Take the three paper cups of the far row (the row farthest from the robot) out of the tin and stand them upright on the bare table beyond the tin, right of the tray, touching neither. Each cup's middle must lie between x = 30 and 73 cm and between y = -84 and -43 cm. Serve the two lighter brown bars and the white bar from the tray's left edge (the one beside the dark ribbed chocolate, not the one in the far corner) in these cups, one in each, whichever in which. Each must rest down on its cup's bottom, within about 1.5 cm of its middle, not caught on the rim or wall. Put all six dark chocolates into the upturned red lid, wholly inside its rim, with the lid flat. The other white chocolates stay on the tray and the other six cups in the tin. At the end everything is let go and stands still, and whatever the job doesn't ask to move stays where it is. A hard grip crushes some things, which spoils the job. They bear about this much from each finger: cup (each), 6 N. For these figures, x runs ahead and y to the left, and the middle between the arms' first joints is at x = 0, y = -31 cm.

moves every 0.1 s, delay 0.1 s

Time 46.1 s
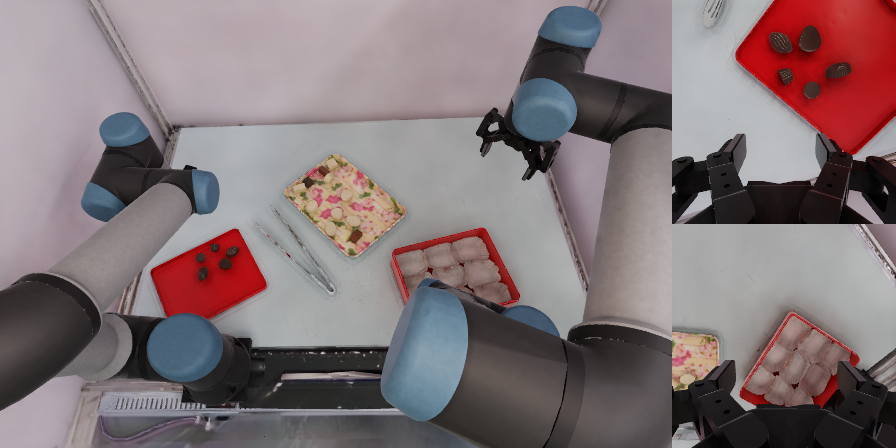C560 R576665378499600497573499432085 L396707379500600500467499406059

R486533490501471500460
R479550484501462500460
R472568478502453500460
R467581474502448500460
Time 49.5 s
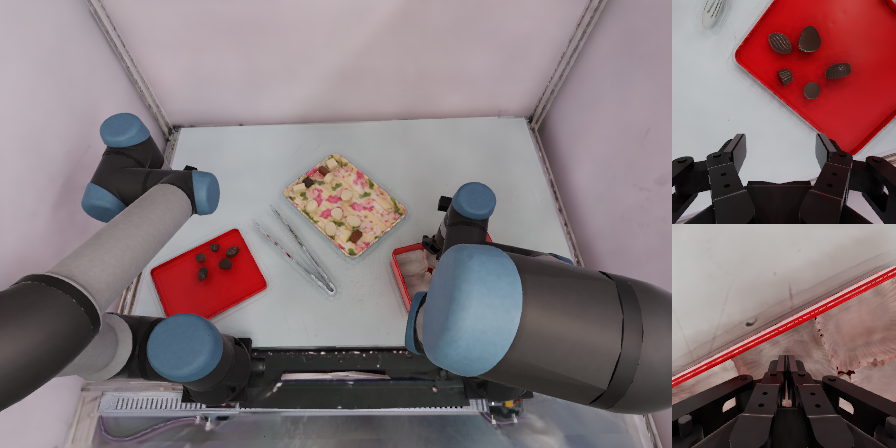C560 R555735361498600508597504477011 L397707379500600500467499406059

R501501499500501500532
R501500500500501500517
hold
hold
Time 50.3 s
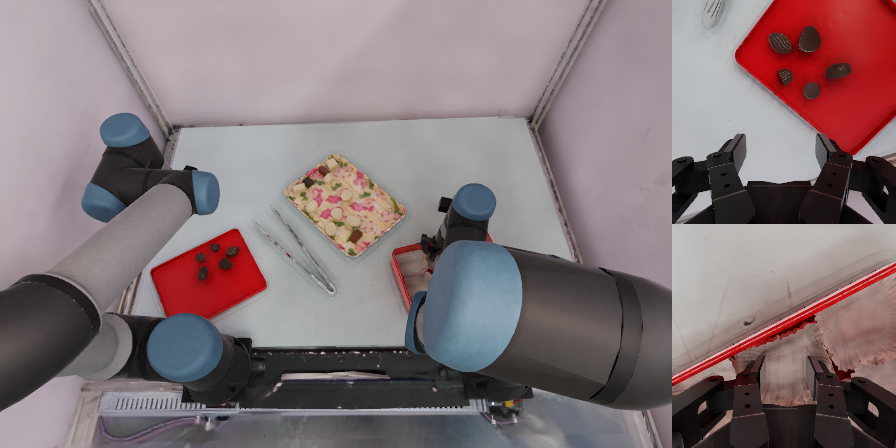C560 R555735361498600508597504476039 L397707379500600500467499406059

R500500501501499500507
hold
hold
R500495500
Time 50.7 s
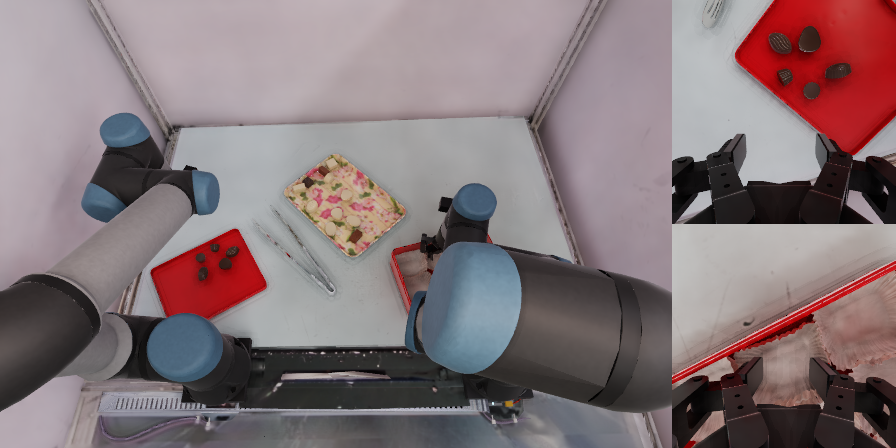C560 R555735361498600509597504477043 L397707379500600500467499406059

R500491499
R500480497
R501471495
R501458496
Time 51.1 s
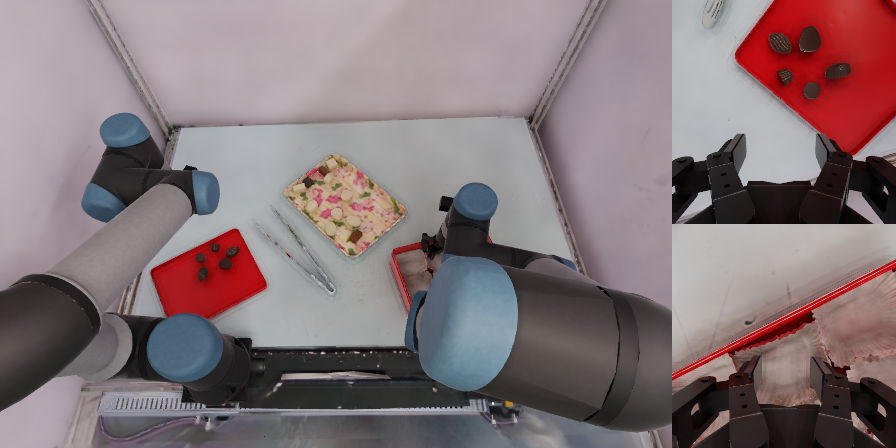C560 R555731360498600509597504477043 L397707379500600500466499406059

R501449497
R500450498
R500453499
R500466500
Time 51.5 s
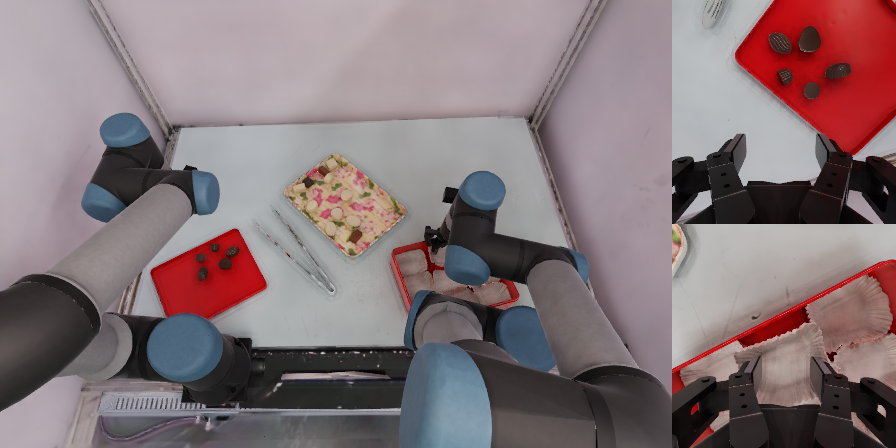C560 R556721360498600509597504477043 L397707379500600500466499406059

R500478500
R500487500
R500493501
R500496501
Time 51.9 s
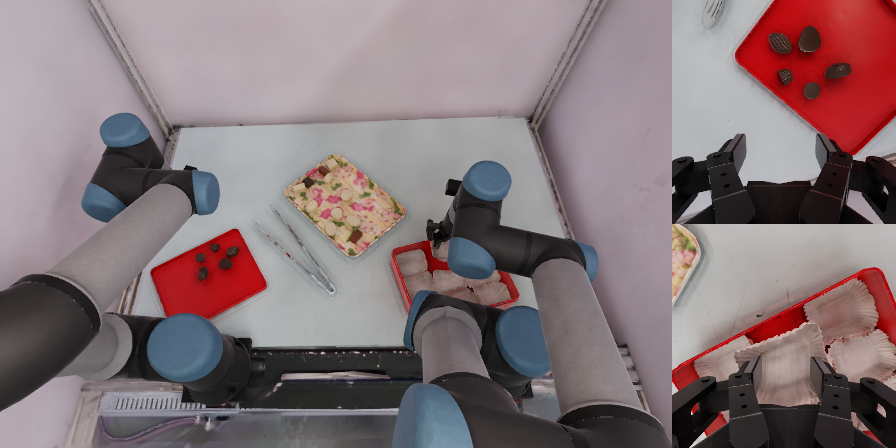C560 R556716360498600509597504477043 L397707379500600500466499406059

R500497501
hold
hold
hold
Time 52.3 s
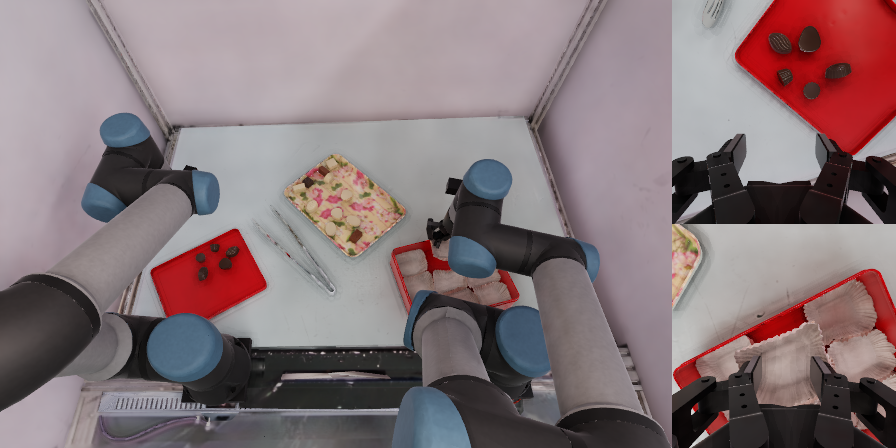C560 R556715360498600509597504477043 L397707379500600500466499406059

hold
R499501508
R499501515
R497501538
R496501557
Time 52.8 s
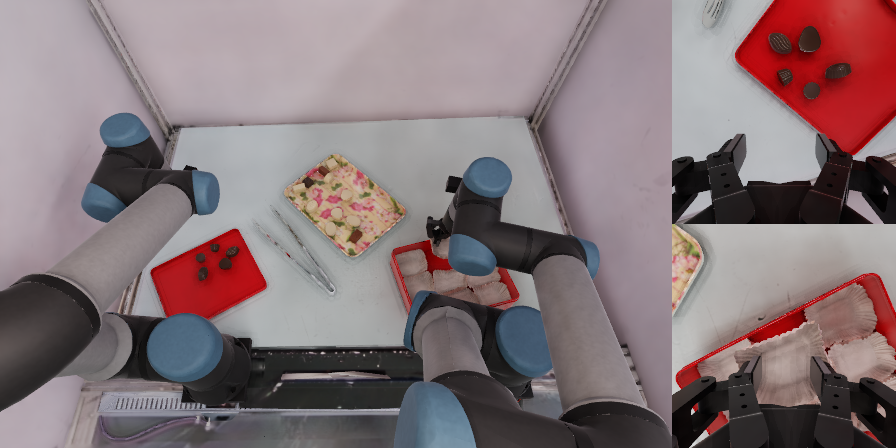C560 R555715362498600509597504477043 L397707379500600500466499406059

R495501578
R494502593
R493503602
R492503607
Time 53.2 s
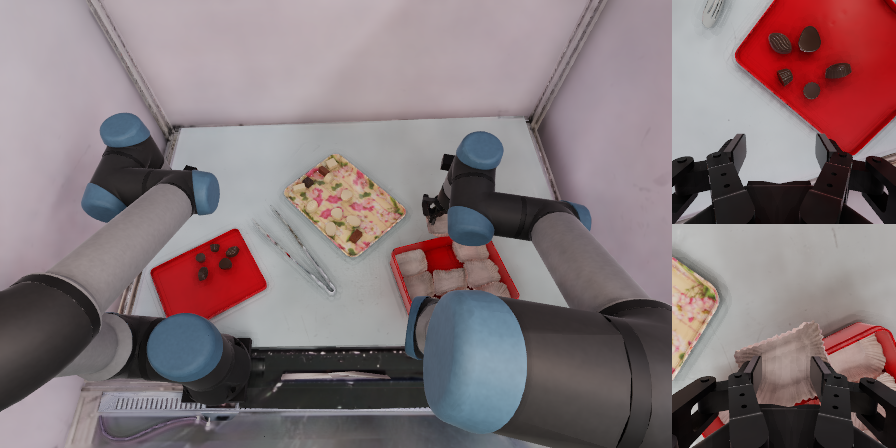C560 R554714381497600509597505477043 L397707379500600500466499406059

R493507600
R493510591
R495526568
R496542547
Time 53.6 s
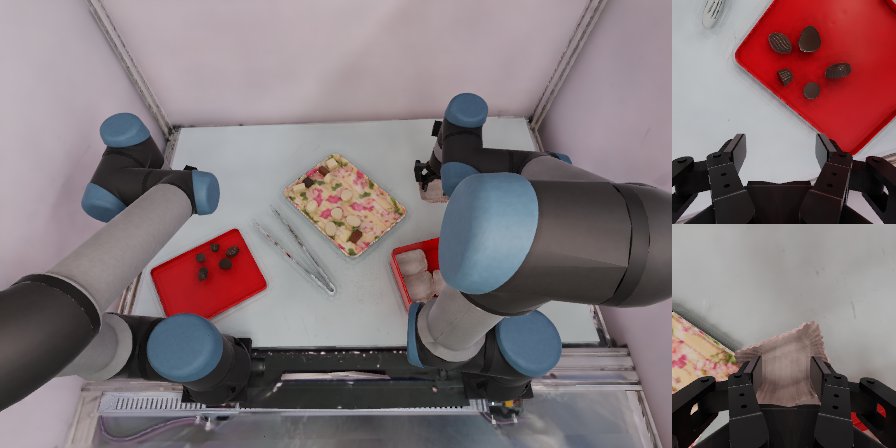C560 R552716405497600509597505477043 L397707379500600500466499406059

R498553528
R499560514
R499551506
R499542501
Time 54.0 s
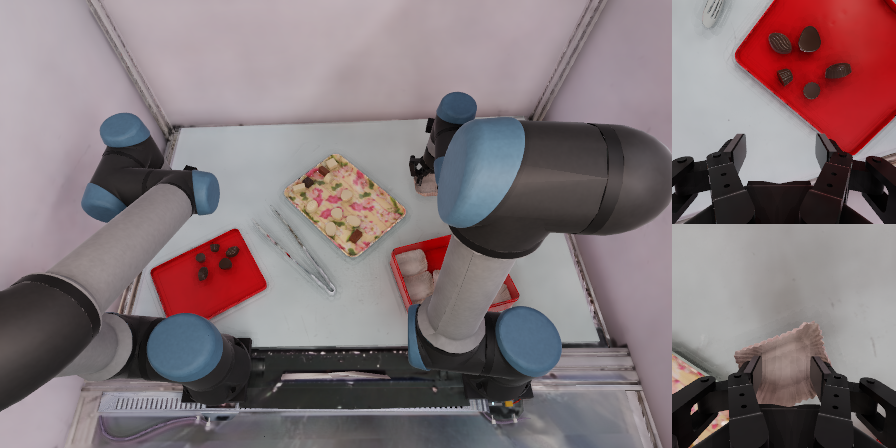C560 R552727412497600509597505477043 L397707379500600500466499406059

R499528499
R499518498
R499512497
R500508497
